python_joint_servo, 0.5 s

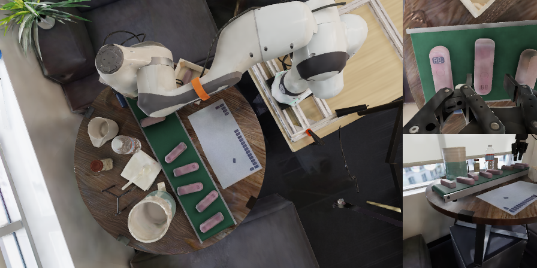R joints -5 13 -13 -96 4 109 -16, 604 -174 103, 0 2 -100, 3 100 2, 45. Camera 510 96 963, -3 -7 -100, -89 45 0
arm.servo_j([-0.081, 0.220, -0.228, -1.679, 0.068, 1.899, -0.273])
arm.gripper.move(0.045)

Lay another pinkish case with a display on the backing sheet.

arm.servo_j([-0.091, 0.208, -0.210, -1.693, 0.042, 1.902, -0.246])
arm.gripper.move(0.044)
